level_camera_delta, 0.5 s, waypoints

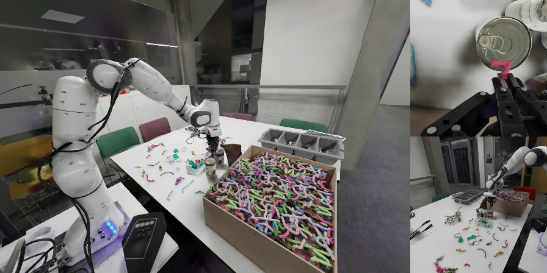R 21 479 761, 1 100 2, 50 -2 86, 5. Camera 641, -3 41 91, 100 7 0

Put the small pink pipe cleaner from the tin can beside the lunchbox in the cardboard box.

R559412319497499502495
